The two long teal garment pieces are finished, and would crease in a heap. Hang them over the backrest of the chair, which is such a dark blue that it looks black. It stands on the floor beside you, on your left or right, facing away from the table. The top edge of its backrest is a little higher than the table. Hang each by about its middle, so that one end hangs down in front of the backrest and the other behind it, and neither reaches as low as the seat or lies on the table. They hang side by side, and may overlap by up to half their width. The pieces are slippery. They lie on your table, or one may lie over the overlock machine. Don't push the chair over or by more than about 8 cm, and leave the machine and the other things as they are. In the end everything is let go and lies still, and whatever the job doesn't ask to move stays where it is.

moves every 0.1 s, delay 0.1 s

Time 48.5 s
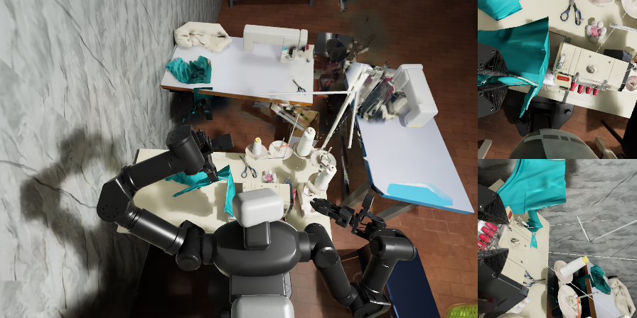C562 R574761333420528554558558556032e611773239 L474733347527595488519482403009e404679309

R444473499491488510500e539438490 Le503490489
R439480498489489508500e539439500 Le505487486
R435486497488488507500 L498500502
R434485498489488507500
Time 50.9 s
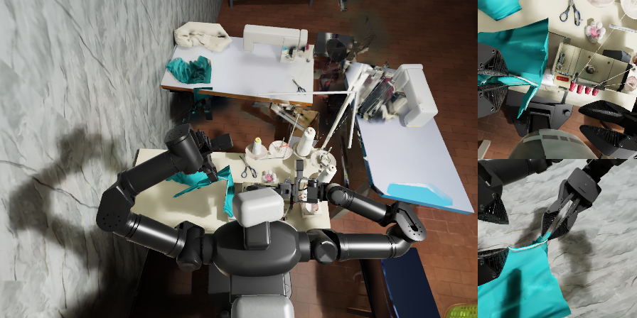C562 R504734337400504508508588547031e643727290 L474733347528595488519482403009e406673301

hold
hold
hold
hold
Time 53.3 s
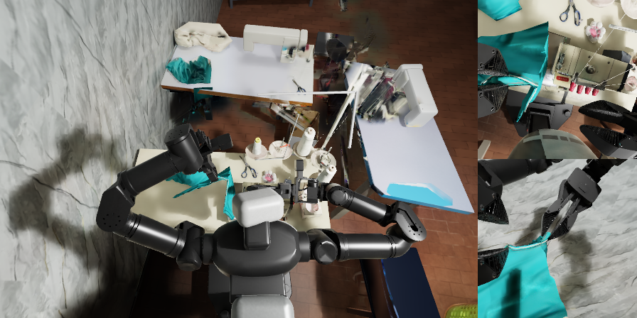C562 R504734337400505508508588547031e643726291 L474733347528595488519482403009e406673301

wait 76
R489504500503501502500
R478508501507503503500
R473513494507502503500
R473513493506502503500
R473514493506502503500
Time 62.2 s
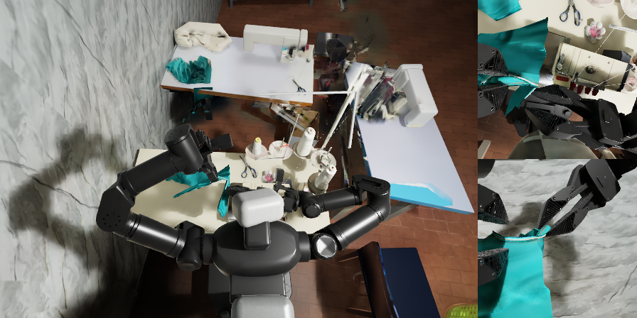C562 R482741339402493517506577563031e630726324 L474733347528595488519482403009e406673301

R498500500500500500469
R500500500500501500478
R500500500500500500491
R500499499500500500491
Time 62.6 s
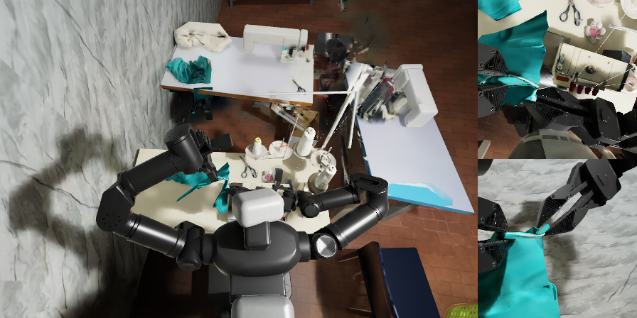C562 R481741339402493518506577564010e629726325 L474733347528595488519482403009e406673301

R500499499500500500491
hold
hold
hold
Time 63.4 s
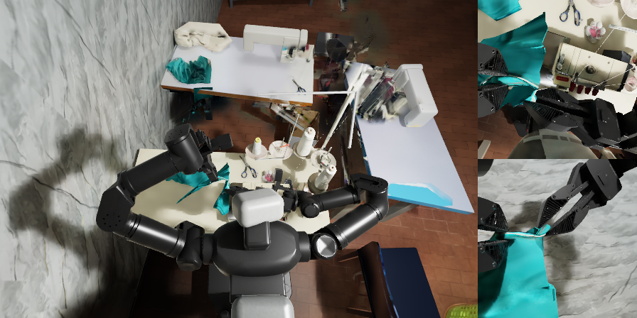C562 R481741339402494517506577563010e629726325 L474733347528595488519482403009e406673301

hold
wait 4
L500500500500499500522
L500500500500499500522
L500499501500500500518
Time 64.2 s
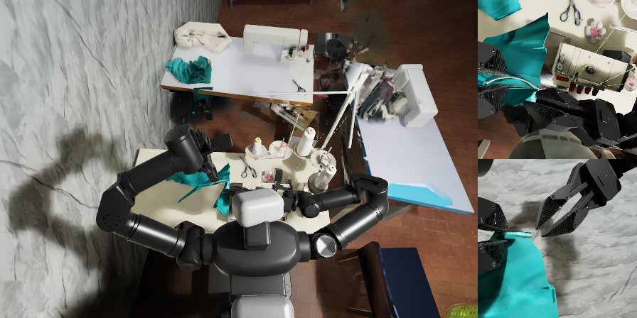C562 R481741339402494517506577563010e629726325 L474733347528595488519482403017e406673301

L500500500500500500507
hold
hold
hold
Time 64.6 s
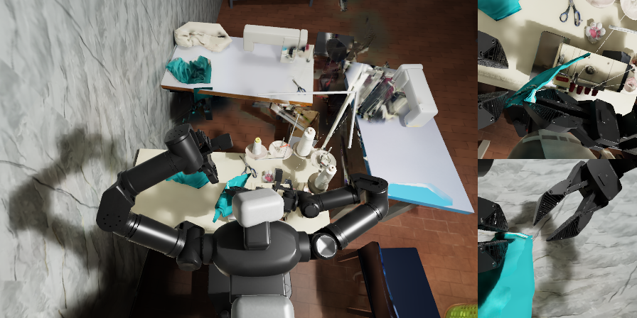C562 R481741339402494517506577563010e629726325 L474733347528595488519482403029e407673301

hold
hold
hold
hold
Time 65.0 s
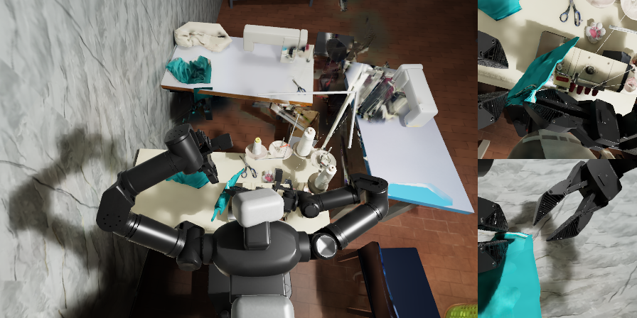C562 R481741339402494517506577563010e629726325 L474733347528595488519482403029e407673301

hold
hold
hold
hold
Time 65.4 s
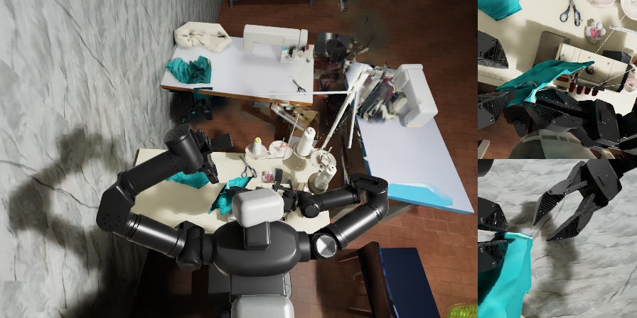C562 R481741339402494517506577563010e629726325 L474733347528595488519482403029e407673301

hold
hold
hold
hold
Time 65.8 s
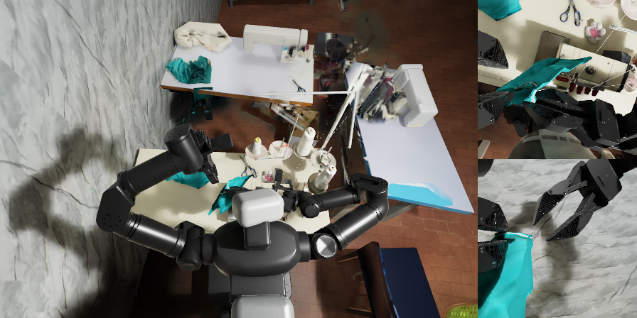C562 R481741339402494517506577563010e629726325 L474733347528595488519482403029e407673301

hold
hold
hold
hold
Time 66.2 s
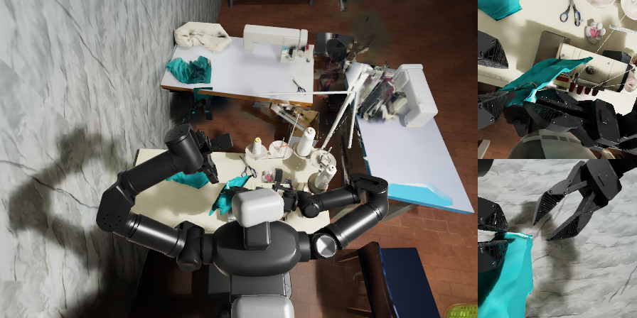C562 R481741339402494517506577563010e629726325 L474733347528595488519482403029e407673301

hold
hold
hold
hold
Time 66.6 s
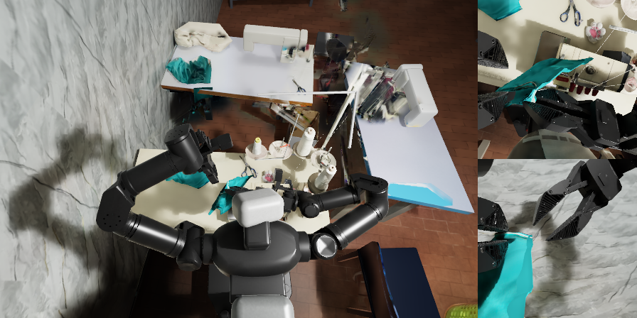C562 R481741339402494517506577563010e629726325 L474733347528595488519482403029e407673301

hold
hold
hold
hold
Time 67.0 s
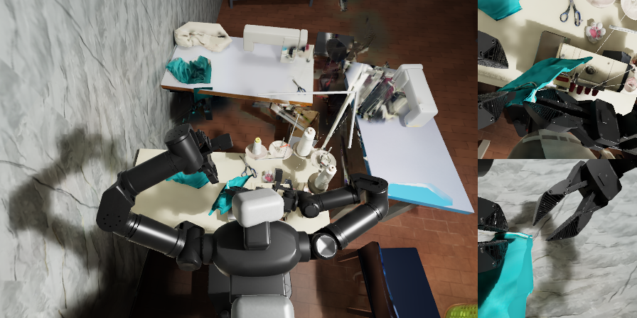C562 R481741339402494517506577563010e629726325 L474733347528595488519482403029e407673301

hold
hold
hold
hold
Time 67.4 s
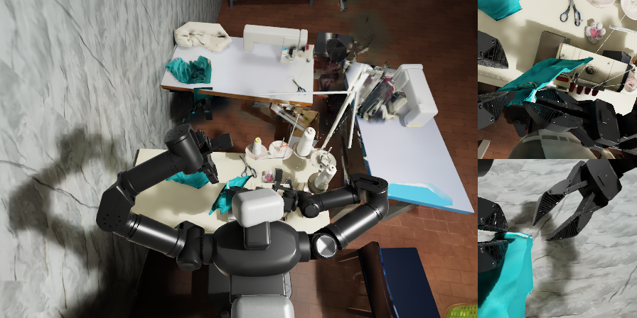C562 R481741339402494517506577563010e630726324 L474733347528595488519482403029e406673300

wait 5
R517489500 L474500505500500501500
R533478500 L448500510500500502500
R541470503 L441510514500499501500
R542470502 L444520515500499501500
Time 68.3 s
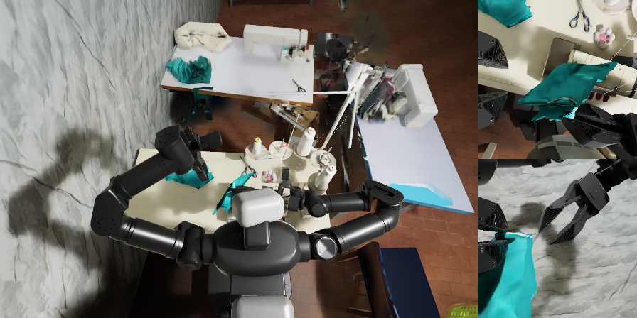C562 R490737338402495517506578562010e637725310 L461733351525596489519484403029e400678298

R548476502502499502492 L450531518499500503500
R554480503502497503492 L455538520499502504500
R560486509502497502492 L459544520499503503500
R561490508502497502492 L462546521499502503500
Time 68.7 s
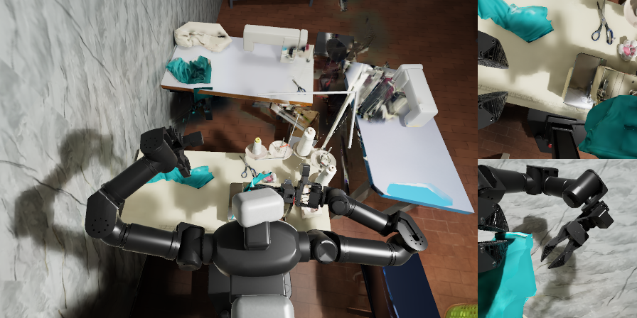C562 R510730336401493511501578563010e644732280 L441745360520597490517487402029e392688296

R561493507502497502492 L463547522499501503500e494514506
R561495504501496502492 L462547522498501503500e496512508
R559497502500499500492 L460548521498501503500
R558498501499502499492 L462549520499501503500
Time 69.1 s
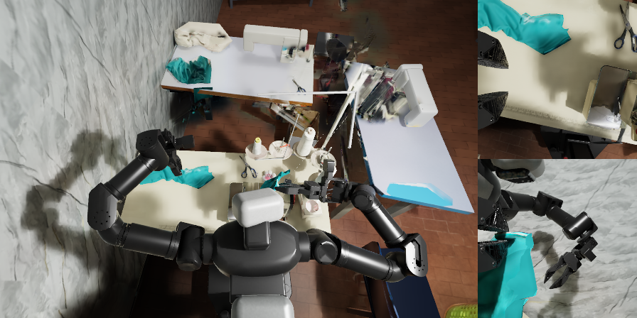C562 R535729335400491503495578563010e641738265 L426764370515598490514487402029e389695299

R555498498496509494492 L463550518500502503500
R552500498493516489492 L463550517500502503500
R552500495492517488492 L463552516502501502500
R554502494492517488492 L463552516505502501500
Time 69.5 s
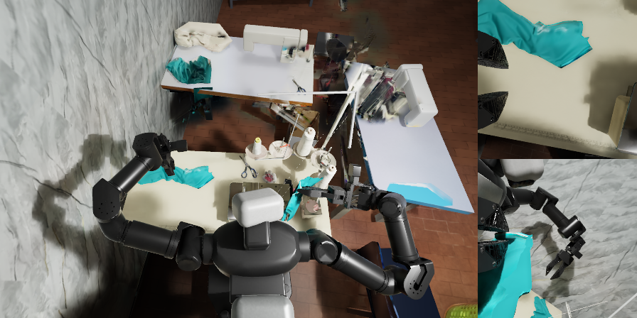C562 R557729333401503517512583555010e637740253 L412783379510599492511490401029e387702303

R556503494492518487492 L464553513505502500500
R557504492491518487492 L464553512505502501500
R557505491491517488492e485464469 L464554511505502501500
R556506490491517488492e484462473 L465555510504502501500
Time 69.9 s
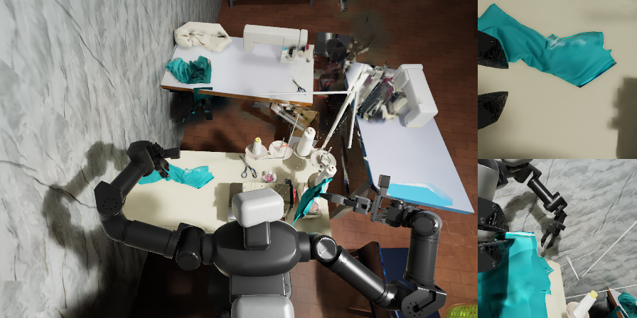C562 R579732329411524538539584538010e632733239 L398804386510600501506500400029e385711305

R555509488490517486492 L464555510504501501500
R555509488490517487492 L464554511505502502500
R547508489487516488492 L463554511505502502500
R539508489485515489492 L464554510504502502500
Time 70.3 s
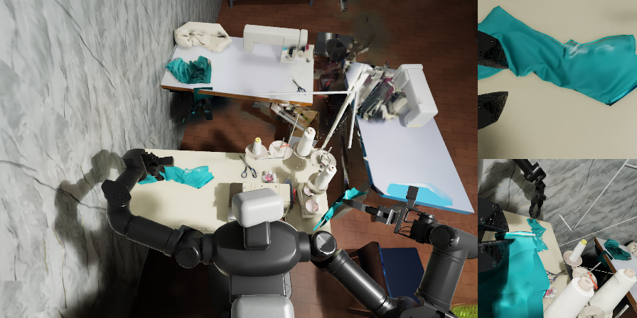C562 R602735324428545553560579514010e623716230 L385826393509599510503509400029e387718311

R535508490484514490492 L476533504
R535509490485515490492e471441501 L490512498
R535509489485515491492e467439506
R534512486483515491492 L500499502
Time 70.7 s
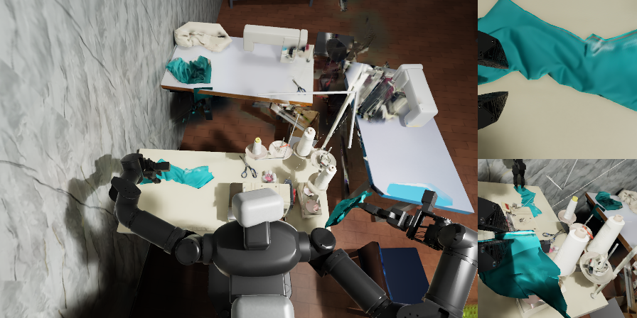C562 R617738320447565555570570484010e614695228 L377837394508599512502512401029e389725317

R534511488483515491492
R534511487484515490492
R534511486484514490492e470451532
R533511485484515491492e471454538
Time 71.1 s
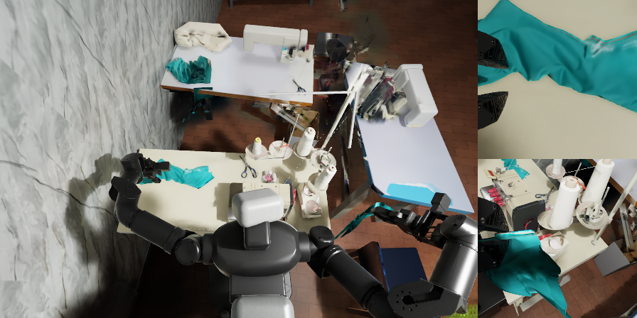C562 R631742315469582548572554455010e603676236 L377837394508599512502512401029e389724317

R531513482483515491492
R530512481484515491492
R529510480484515491492
R528510478484515491492
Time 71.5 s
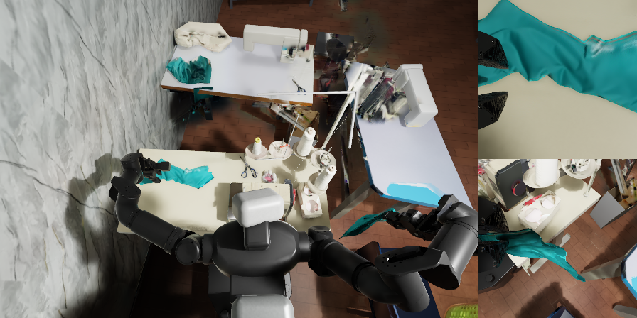C562 R644747308489594533565532431010e594662251 L377837394508599512502512401029e390724317

R528511475485515492492
R528511472486515492492
R531513463490515497492
R533514455494515502492e526510499
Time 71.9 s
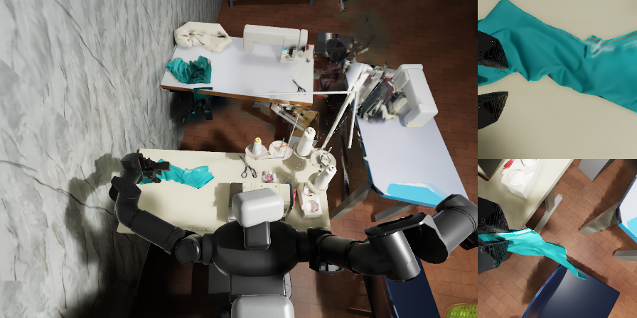C562 R655751298504599515551511414010e591656264 L377837394508599512502512401029e390724317

R532516449496515503492e530514488
R528514450497514502492
R524513446497513503492
R522514445497513503492
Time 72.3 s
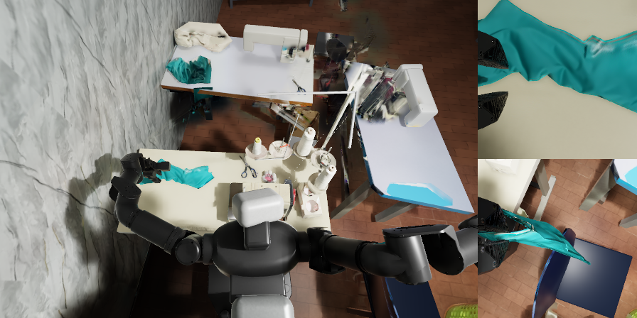C562 R667757277503600508532506405010e600660262 L377837394508599512502512401029e390724317

R522514445497514502492
R520513445497514502492
R520513445497513503492
R521514445497513503492e530523502
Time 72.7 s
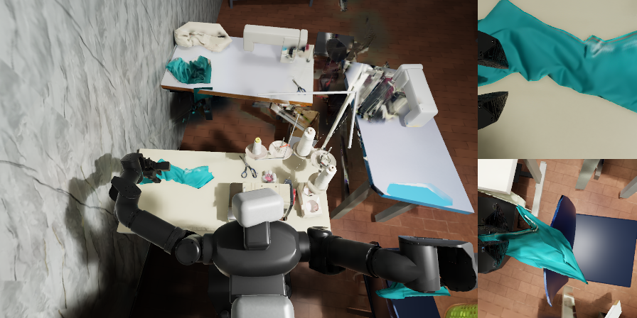C562 R675762254500600503513503401010e610668258 L377837394508599512502512401029e390724317

R522514446497513502492e532527505
R521512441495514502492
R513507465498508501492
R505503490
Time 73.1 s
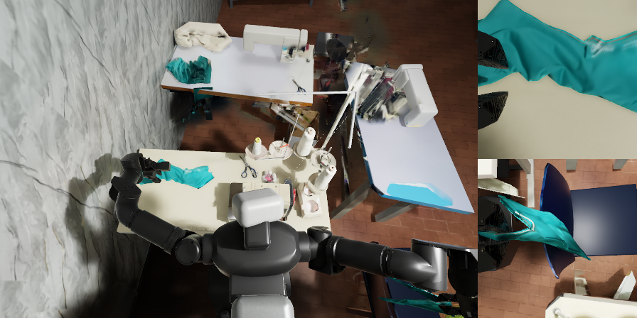C562 R683767233496600499496499400010e622678258 L377837394508599512502512401029e390724317

hold
hold
hold
hold
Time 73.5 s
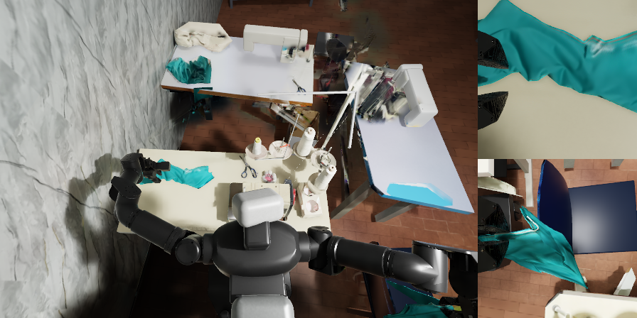C562 R683767232497600499495499400010e623680257 L377837394508599512502512401029e390724317

hold
hold
hold
hold
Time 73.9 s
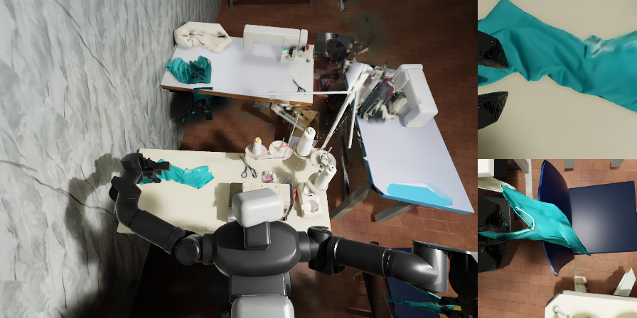C562 R683767232497600499495499400010e623680257 L377837394508599512502512401029e390724317

hold
hold
hold
hold
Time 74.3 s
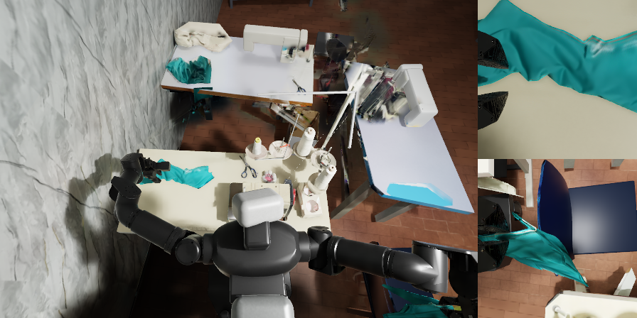C562 R683767232497600499495499400010e623680257 L377837394508599512502512401029e390724317

hold
hold
hold
hold
